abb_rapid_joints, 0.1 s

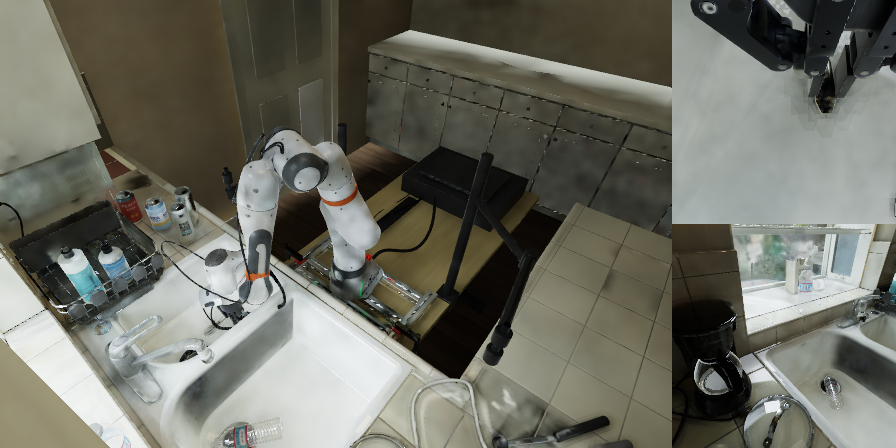R joints -15 16 -9 -150 6 166 -46, 374 -180 -169, -3 1 -100, 29 -96 -2, 15. Camera 741 616 1001, -56 -51 -66, -67 74 0
MoveAbsJ [-15.0,15.9,-9.0,-150.5,5.7,166.0,-46.2], vmax, fine, tool0;
g_MoveTo 14.7;

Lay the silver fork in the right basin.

MoveAbsJ [-16.4,18.1,-7.4,-150.4,7.0,169.7,-47.7], vmax, fine, tool0;
g_MoveTo 0.0;
